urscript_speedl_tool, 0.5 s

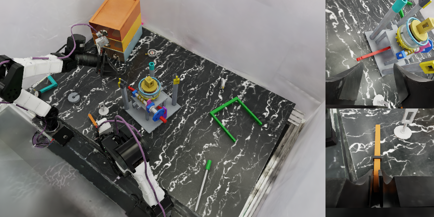R -256 1087 534, -54 28 79, 82 0 57, 12. L -200 946 777, 94 33 12, 28 -50 -82, 60. Camera 1105, 1 85 53, 100 -1 0

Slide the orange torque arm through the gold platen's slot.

speedl(in_tool([0.038, -0.001, -0.014, 0.01, -0.01, -0.01]), a=5) # right
rq_move(255) # right
speedl(in_tool([0.000, 0.000, 0.000, 0.00, 0.00, 0.00]), a=5) # left
rq_move(86) # left
